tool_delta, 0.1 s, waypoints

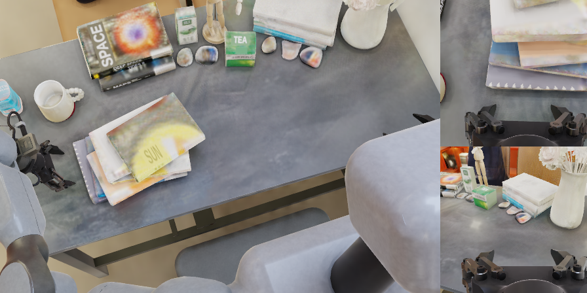R 419 1195 455, -44 58 68, 84 1 54, 89. L -397 1372 401, 33 93 16, 41 2 -91, 89. Camera 1397, 0 95 32, 100 0 0

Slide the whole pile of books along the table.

L499499506498497503500
